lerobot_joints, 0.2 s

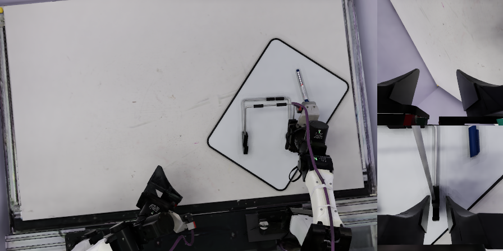R joints -13 78 33 -16 -8 -6, 268 -344 29, 50 2 -87, -7 -100 -7, 32. L joints -71 59 37 -28 -26 63, 184 92 153, 61 -41 -68, -55 39 -74, 78. Camera 258 -9 1520, 5 -1 -100, -11 -99 0
{"right_j1.pos": -13.2, "right_j2.pos": 78.1, "right_j3.pos": 33.2, "right_j4.pos": -16.3, "right_j5.pos": -7.7, "right_j6.pos": -5.7, "right_grip.pos": 34, "left_j1.pos": -71.1, "left_j2.pos": 58.5, "left_j3.pos": 37.3, "left_j4.pos": -28.0, "left_j5.pos": -26.1, "left_j6.pos": 62.8, "left_grip.pos": 84}

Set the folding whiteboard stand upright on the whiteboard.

{"right_j1.pos": -14.6, "right_j2.pos": 69.5, "right_j3.pos": 35.9, "right_j4.pos": -28.3, "right_j5.pos": -8.4, "right_j6.pos": -6.8, "right_grip.pos": 42, "left_j1.pos": -71.1, "left_j2.pos": 58.5, "left_j3.pos": 37.3, "left_j4.pos": -28.0, "left_j5.pos": -26.1, "left_j6.pos": 62.8, "left_grip.pos": 85}
